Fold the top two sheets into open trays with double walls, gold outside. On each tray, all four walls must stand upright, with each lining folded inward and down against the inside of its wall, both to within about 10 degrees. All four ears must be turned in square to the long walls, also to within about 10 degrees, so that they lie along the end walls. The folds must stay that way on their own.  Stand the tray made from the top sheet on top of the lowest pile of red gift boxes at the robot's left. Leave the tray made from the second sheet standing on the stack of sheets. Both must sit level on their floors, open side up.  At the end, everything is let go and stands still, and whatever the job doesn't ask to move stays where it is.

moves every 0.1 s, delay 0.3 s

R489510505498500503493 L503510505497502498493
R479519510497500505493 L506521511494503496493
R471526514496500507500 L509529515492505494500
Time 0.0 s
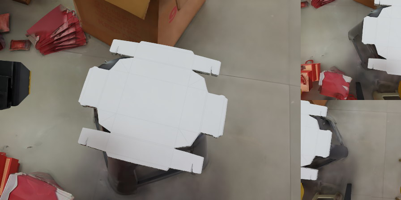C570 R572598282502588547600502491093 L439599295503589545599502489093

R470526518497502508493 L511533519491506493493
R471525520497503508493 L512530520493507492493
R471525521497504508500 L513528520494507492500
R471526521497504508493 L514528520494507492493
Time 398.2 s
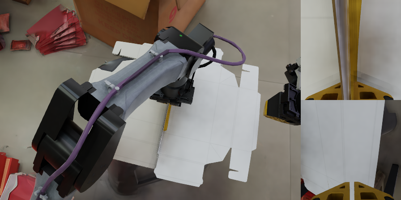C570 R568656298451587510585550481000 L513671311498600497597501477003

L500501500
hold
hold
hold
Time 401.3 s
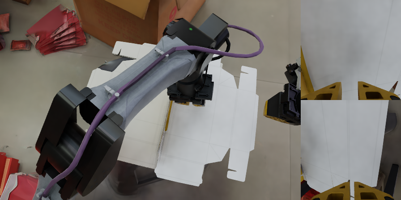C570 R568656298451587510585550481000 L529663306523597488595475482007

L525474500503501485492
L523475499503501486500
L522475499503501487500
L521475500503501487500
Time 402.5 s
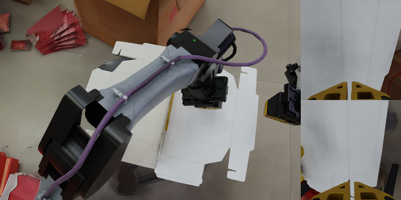C570 R568656298451587510585550481000 L540664305541590485589457484000

L509478501503501494500
L507481501503501495500
L504487501502501497500
L502493502
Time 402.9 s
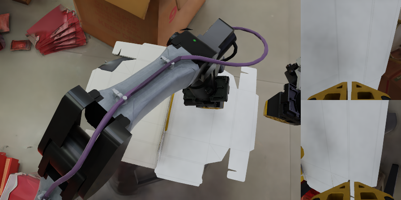C570 R568656298451587510585550481000 L541661304544589485587454483000

L501498502
L501499502
L501499502
L501499502
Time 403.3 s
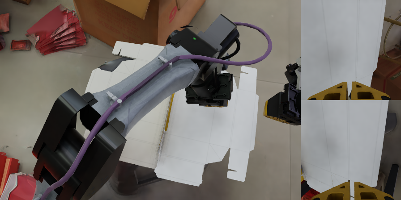C570 R568656298451587510585550481000 L542658304546588486586452482000

hold
L499502500
L498504499
L498504499
L498504499
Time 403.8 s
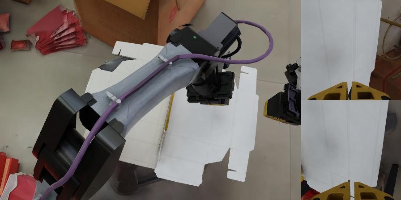C570 R568656298451587510585550481000 L543657305547587487585451482000

L498504499
L498504499
L498504499
L498504499
L498504499
L498504499
L498503499
R504507500502500507500 L502514499
R507515500503500514500 L506525499
R509522500504500520500 L509536499
R508526500505499524500 L512546499
R504524501507498525500 L510548499
R503519503509497526500 L507543500
R503516505510498527500 L504534502
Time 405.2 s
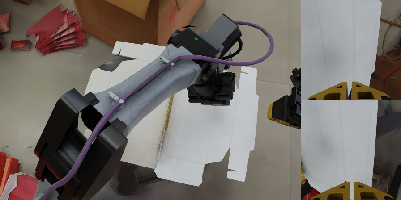C570 R572662297441580511577560478000 L544661305547587487585451481000

R505513506510498527500 L503529503
R505516503508499521500 L503529503
R505519500506499514500 L502533502
R501520499504500509500 L501531501
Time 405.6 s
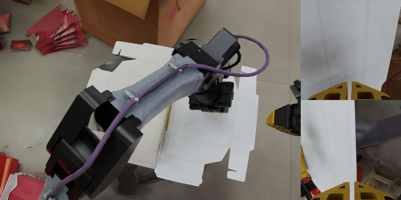C570 R576672298425564515562577483000 L545669304546587486585451480000

R498520501503500507500 L501528501
R498518503503501505500 L501523501
R496515506504501504500 L501520501
R493510508504501503500 L500519500
